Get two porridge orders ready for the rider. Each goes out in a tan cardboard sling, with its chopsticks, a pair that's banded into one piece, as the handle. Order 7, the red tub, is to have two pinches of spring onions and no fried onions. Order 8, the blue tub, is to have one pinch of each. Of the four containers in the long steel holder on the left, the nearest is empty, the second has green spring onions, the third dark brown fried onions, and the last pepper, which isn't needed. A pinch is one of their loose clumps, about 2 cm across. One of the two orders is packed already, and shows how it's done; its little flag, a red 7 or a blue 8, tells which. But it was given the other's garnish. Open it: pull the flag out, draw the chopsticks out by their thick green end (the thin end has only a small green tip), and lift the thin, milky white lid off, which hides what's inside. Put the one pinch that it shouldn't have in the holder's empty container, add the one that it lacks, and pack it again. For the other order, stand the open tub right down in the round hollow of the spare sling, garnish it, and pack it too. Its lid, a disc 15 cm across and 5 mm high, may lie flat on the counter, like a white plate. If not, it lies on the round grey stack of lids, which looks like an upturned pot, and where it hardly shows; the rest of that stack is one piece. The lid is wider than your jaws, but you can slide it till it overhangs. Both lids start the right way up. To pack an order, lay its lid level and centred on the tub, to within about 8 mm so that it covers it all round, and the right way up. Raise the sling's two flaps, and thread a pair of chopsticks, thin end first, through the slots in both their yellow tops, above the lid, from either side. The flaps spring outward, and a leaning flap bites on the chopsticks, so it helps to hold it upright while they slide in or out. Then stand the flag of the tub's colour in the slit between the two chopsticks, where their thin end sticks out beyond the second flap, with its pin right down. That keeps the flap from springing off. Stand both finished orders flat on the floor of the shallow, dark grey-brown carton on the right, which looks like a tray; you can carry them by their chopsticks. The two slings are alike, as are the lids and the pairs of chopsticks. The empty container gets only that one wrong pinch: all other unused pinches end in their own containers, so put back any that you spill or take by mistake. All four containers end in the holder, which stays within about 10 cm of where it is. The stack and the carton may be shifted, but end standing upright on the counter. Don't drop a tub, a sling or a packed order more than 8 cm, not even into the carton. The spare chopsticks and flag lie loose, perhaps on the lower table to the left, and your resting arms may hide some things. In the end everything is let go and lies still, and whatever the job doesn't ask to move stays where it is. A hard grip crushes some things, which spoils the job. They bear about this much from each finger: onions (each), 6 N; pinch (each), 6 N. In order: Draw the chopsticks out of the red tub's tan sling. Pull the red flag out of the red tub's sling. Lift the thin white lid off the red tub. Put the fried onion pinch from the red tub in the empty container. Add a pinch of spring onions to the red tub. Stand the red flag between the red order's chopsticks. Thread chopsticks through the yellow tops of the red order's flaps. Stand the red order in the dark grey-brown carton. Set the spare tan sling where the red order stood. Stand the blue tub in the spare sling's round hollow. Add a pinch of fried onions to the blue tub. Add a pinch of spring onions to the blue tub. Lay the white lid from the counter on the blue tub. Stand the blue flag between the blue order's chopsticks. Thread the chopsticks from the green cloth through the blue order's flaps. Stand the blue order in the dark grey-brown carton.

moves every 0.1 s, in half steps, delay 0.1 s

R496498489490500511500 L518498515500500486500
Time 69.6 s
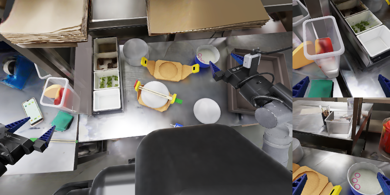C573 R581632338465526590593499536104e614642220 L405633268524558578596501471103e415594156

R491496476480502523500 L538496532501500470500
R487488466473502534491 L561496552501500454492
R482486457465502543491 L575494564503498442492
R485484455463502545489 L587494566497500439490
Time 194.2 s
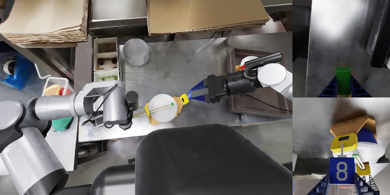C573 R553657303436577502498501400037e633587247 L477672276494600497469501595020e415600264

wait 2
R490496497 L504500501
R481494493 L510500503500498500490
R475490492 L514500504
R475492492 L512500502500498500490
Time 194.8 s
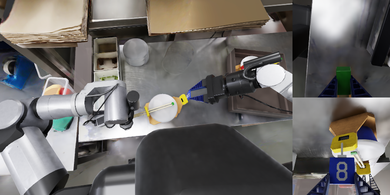C573 R550656302437577502498501400037e633587247 L478672276494600497468501595020e416599265

R473492490 L512500502e509480509
R473494490 L512500502e509478509
R473494490 L510500503502498500490
R473496490 L512500502
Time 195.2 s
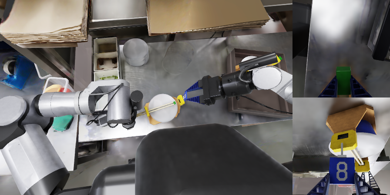C573 R545655300437577503498501400037e633587248 L481672277494600497466501594020e418597266

R481496493 L510500503
R490498497 L504500503
hold
hold
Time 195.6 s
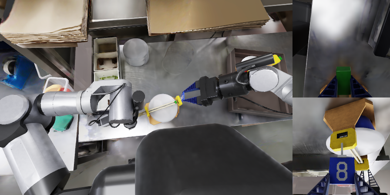C573 R543654299437577502498502400037e632587248 L482672277494600497466500594020e419597267

hold
L504500501
L506500503
L508500503
L506500503
L506500501
L506500503e503486505
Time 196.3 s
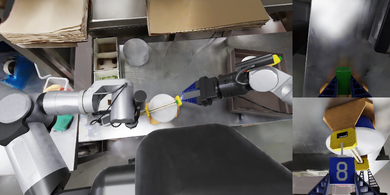C573 R543654299437577502498502400037e632587248 L483672277494600498466500594020e421597268

L506500503e503484505
L506500503
L506500501
L506500501
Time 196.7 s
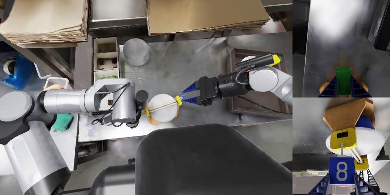C573 R543654299437577502498502400037e632587248 L484672278494600498467500594020e422596269

L506500501
L508500501
L508500501
L506500501
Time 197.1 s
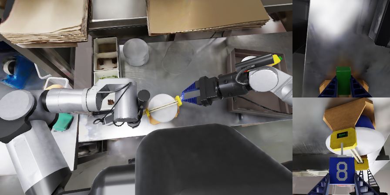C573 R543654299436577502498502400037e632587248 L486672278494600498466500594020e423596269

L504500501
Le502490502
Le500490500
hold
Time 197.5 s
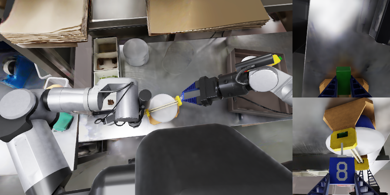C573 R543654299436577502498502400037e632587248 L486672278494600498467500594020e424595270

hold
hold
L512500504
L523500508
L527500510
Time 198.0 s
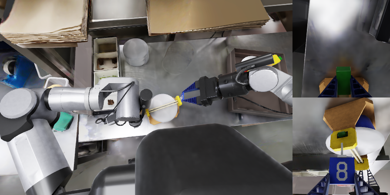C573 R543654299437577502498502400037e632587248 L488672279494600498466500594020e426595271

L525500510
L527498510
L527498510
R510502503497490506490 L515500506
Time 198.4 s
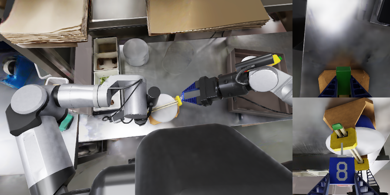C573 R543654299437577502498502400037e632588249 L493672281494600497466500594020e430596273

R521506507496478512490 L504500501
R528506516498474516490
R530506519497474518490
R526504518496478514490
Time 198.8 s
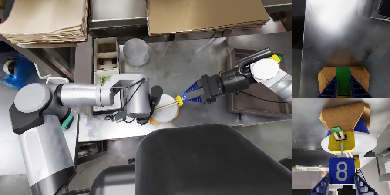C573 R547656300430570487518500402037e630597253 L494672281494600497466500594020e431596274

R522504515496482512490
R513502510499492506490
R505502505 Le500488500
Le498490500
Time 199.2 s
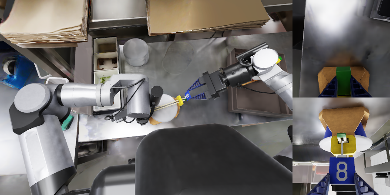C573 R550656302428566481525500403037e627603257 L494672281494600497466500594020e432595274

hold
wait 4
R502502500
R502506498500500502490
R502510498
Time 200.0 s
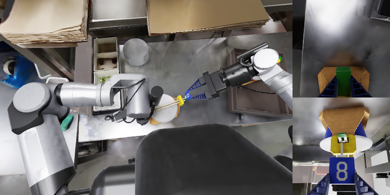C573 R550657302428566481525500403037e627603257 L494672281494600498466500594020e432595274

R500514498
R498510500
R498512498
R498514498
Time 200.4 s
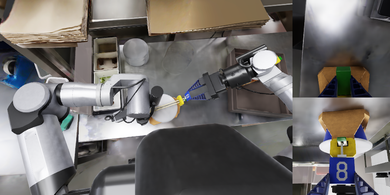C573 R550658302427566481525500403037e627604257 L494672281494600498466500594020e432594274

R498514498
R498508500
hold
hold
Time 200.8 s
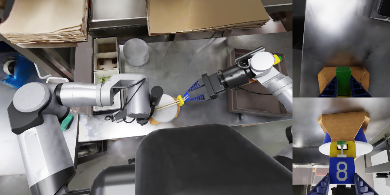C573 R550660301427566481525500403037e627604257 L494672281494600498466500594020e432594274

hold
R496510497504500488490
R492518497508500477490
R490514497509496479490
R494516497506496485490
R496508497503500492490
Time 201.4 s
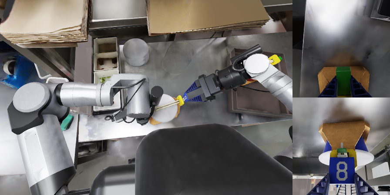C573 R549664301437576484526501403037e627602257 L494672281494600498466500594020e432594274

hold
hold
hold
hold
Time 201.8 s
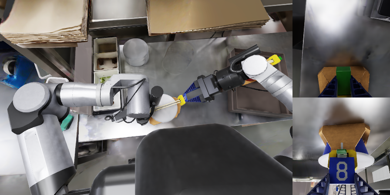C573 R548664301438577485525501403037e627602257 L494672281494600498466500594020e432594274

R502500500500500500520 L500500500500500500523
R502500500500500500520 L500500500500500500523
R500500500500500500515 L500500500500500500518
L500500500
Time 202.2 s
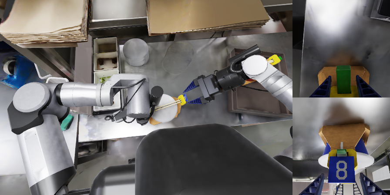C573 R549664301438577485525501403054e627601257 L494672281494600498466500594039e431594274

R512482504 L486484496
R525464506 L471470490
R512454504508498487500 L448466484
R490450497514496474500 L431468477
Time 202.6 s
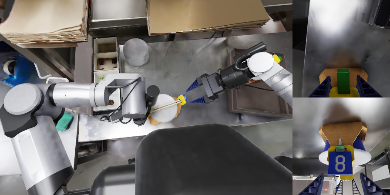C573 R552660301440578485525501403055e627599257 L490668280494600498466500594041e427592271

R450462482522492463500 L415478471
R425484475524492451500 L408488466
R410502466519490454493 L404492463
R412514468514488458493 L404490463
